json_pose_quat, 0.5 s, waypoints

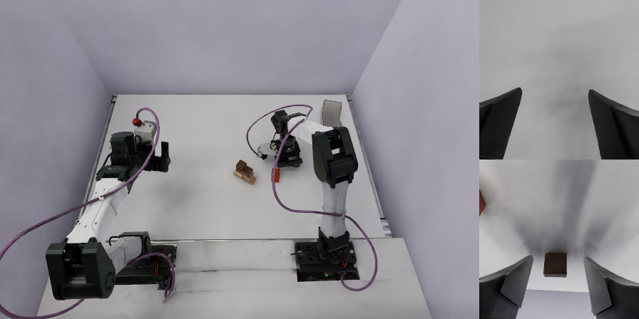R 383 -248 18, 2 -12 -99, 99 13 0, 72. L 306 277 154, 76 -20 -61, -22 -97 5, 91. Camera -177 15 940, 51 -4 -86, -2 -100 3
{"right": {"position": [0.383, -0.248, 0.018], "rotation": [0.048, 0.659, 0.750, -0.040], "gripper": 0.072}, "left": {"position": [0.306, 0.277, 0.154], "rotation": [0.070, 0.893, -0.091, 0.434], "gripper": 0.091}}

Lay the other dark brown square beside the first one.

{"right": {"position": [0.381, -0.248, 0.019], "rotation": [0.046, 0.657, 0.752, -0.043]}, "left": {"rotation": [0.070, 0.893, -0.091, 0.435]}}
